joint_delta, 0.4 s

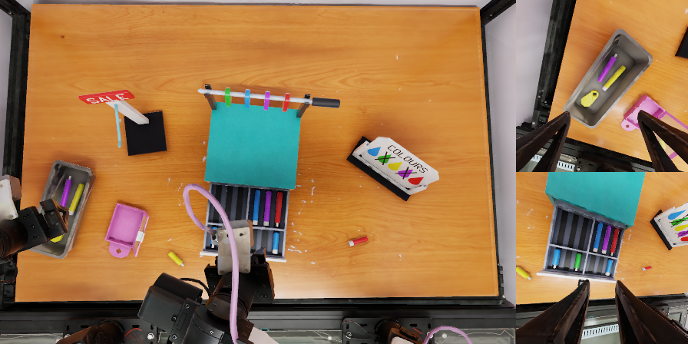R joints 68 113 105 -87 25 61, 197 -3 171, 36 -24 -90, 9 -95 28, 31. L joints 22 80 58 -56 0 0, 252 410 115, 18 8 -98, 38 -92 0, 88. Camera 298 -3 755, 8 -2 -100, 0 -100 2

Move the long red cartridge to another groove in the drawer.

R428490465545429456487 L500500500500500500501
